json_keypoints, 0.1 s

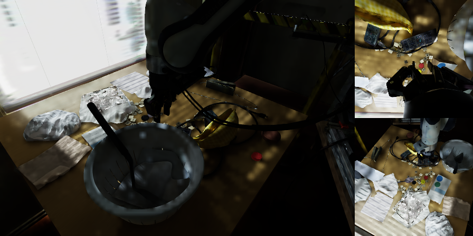R 654 -13 107, 3 2 -100, 31 95 3, 48. Camera 466 484 534, 20 -74 -64, -96 -28 2
{"arm": {"points": [651.0, -15.4, 226.5, 643.8, -45.4, 105.7, 664.9, 19.0, 107.4]}}

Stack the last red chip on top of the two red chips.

{"arm": {"points": [686.6, -14.4, 203.0, 674.3, -46.0, 82.9, 699.3, 17.3, 83.0]}}
